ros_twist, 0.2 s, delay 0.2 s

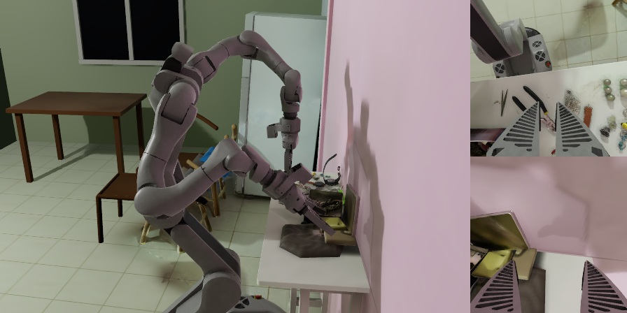R 324 -314 142, 77 3 -63, 3 -100 -2, 119. L 264 217 100, 1 -1 -100, 29 96 0, 29. Base. Camera 27 -1571 821, 0 94 -34, 100 -1 0

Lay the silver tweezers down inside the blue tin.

right_twist: {linear: {x: 0.000, y: 0.000, z: 0.000}, angular: {x: 0.00, y: 0.00, z: 0.00}}
right_gripper: {position: 0.119}
left_twist: {linear: {x: -0.008, y: -0.224, z: -0.004}, angular: {x: 0.02, y: -0.05, z: -0.39}}
left_gripper: {position: 0.030}
cmd_vel: {linear: {x: 0.000, y: 0.000}, angular: {z: 0.00}}
